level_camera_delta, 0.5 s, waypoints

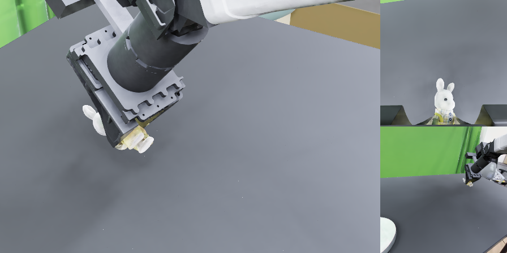R -72 407 513, -46 77 43, 68 -1 73, 30. Camera 475, 0 61 79, 100 0 0

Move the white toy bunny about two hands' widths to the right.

R541505563501505500490
